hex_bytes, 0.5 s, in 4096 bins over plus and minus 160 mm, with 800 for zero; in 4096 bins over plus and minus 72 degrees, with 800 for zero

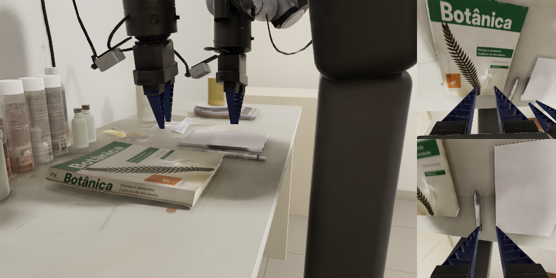R 60 166 794, -5 98 -19, 31 20 93, 37. L -85 134 639, 3 99 11, 18 -12 98, 38. Camera 244, 0 26 97, 100 0 0

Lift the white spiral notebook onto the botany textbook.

89FA5977D8657F87FAA196F1A6E8BB76A803831A1E
